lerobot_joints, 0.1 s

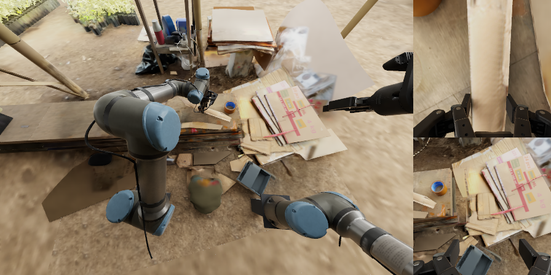R joints -73 -53 -112 -79 84 15, 365 -432 428, 47 0 -88, 0 -100 -1, 88. L joints -103 -129 -82 -58 91 98, 656 76 39, -1 0 -100, -93 37 1, 55. Camera 76 5 770, 42 5 -91, 6 -100 -2
{"right_j1.pos": -73.5, "right_j2.pos": -53.2, "right_j3.pos": -111.7, "right_j4.pos": -79.0, "right_j5.pos": 83.7, "right_j6.pos": 15.2, "right_grip.pos": 100, "left_j1.pos": -103.5, "left_j2.pos": -129.3, "left_j3.pos": -81.8, "left_j4.pos": -58.1, "left_j5.pos": 91.1, "left_j6.pos": 97.9, "left_grip.pos": 63}

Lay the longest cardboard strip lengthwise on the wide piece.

{"right_j1.pos": -73.5, "right_j2.pos": -53.2, "right_j3.pos": -111.7, "right_j4.pos": -79.0, "right_j5.pos": 83.7, "right_j6.pos": 15.2, "right_grip.pos": 100, "left_j1.pos": -100.6, "left_j2.pos": -128.3, "left_j3.pos": -83.6, "left_j4.pos": -57.3, "left_j5.pos": 91.1, "left_j6.pos": 98.4, "left_grip.pos": 17}
